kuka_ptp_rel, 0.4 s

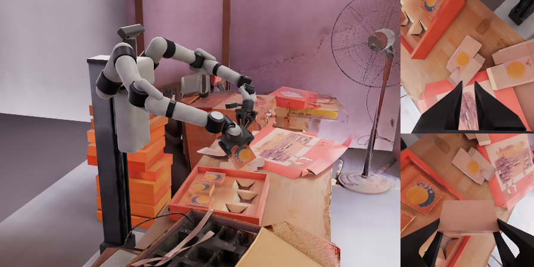R joints -57 39 -55 -65 -1 -43 -62, 513 -119 178, -1 57 -82, 67 61 42, 80. L joints -49 57 -50 -87 -2 -32 -69, 456 176 159, -7 -46 -88, -73 62 -27, 21. Camera 906 -1661 824, -32 88 -34, 94 34 0

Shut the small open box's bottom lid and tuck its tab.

R: PTP_REL {A1 -1.59, A2 0.47, A3 -2.43, A4 -4.19, A5 -13.08, A6 1.20, A7 7.10}
R: GRIP(76.2)
L: PTP_REL {A1 0.48, A2 3.13, A3 -1.29, A4 -4.83, A5 -13.17, A6 -1.77, A7 9.27}
L: GRIP(19.7)
